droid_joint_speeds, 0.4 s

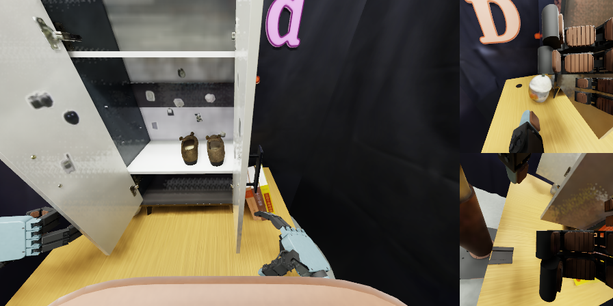R joints 95 -70 4 112 -82 -73 -62, 264 -113 246, -8 63 -77, -97 13 21, 144, tips -79 -42 124, -125 -203 92, -100 -217 87, -14 -81 61, 5 -92 52. L joints -67 -29 -144 67 -132 -121 -28, 323 574 268, 80 31 -51, 40 -91 7, 86, tips -76 65 114, -93 162 114, -69 175 111, -12 82 61, 8 91 51. Torso joints 190. Base. Camera 53 -1 755, 83 0 -56, 0 -100 0

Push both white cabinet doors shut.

[0.03, -0.03, -0.04, 0.07, 0.07, 0.09, -0.08, 0.00, 0.000, 0.000, 0.000, 0.000, 0.000, 0.000, 0.000, 0.000, 0.000, 0.000, 0.000, 0.000, 0.000, 0.000, 0.000, -0.15, 0.07, 0.15, -0.06, 0.00, 0.07, 0.01, 0.40, 0.000, 0.000, 0.000, 0.000, 0.000, 0.000, 0.000, 0.000, 0.000, 0.000, 0.000, 0.000, 0.000, 0.000, 0.000, 0.000, 0.000, 0.000, -0.006]
